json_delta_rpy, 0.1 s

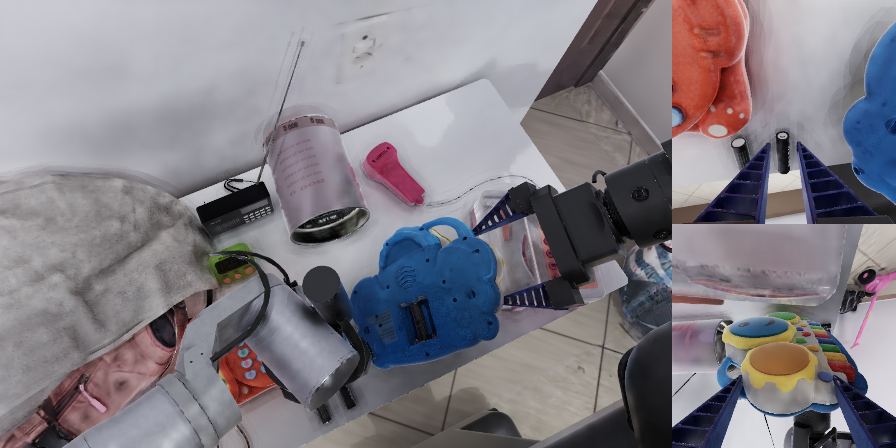R 263 -48 162, 15 69 -71, -98 21 0, 88. L 226 175 20, -10 -13 -99, 1 -99 13, 27. Camera 186 199 746, 33 -15 -93, -42 -91 0

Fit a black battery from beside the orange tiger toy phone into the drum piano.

{"right": {"grip": 0.45}, "left": {"position": {"x": -0.7, "y": 0.5, "z": -1.0}, "rotation": {"roll": 0.1, "pitch": 0.2, "yaw": 0.1}, "grip": 0.24}}
